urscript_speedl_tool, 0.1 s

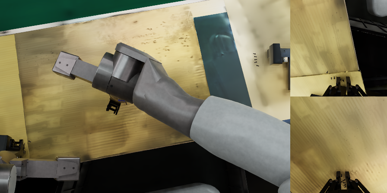R -61 960 168, -7 100 2, 42 1 91, 10. L -283 954 31, -8 99 15, -5 14 -99, 11. Camera 968, 0 98 18, 100 0 0

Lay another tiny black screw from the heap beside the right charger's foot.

speedl(in_tool([-0.002, -0.002, 0.010, 0.00, 0.00, 0.00]), a=5) # right
rq_move(227) # right
speedl(in_tool([0.003, 0.003, -0.005, 0.00, 0.00, 0.00]), a=5) # left
rq_move(193) # left
